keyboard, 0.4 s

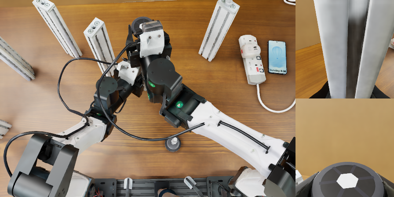R -22 542 366, -23 -1 97, 97 1 23, 57. L -24 732 352, 57 19 80, 82 0 -58, 30. Camera 911, -2 95 31, 100 2 0

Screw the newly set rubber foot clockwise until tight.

R> w1 z37 L> a2 w1 k1 q1 x17
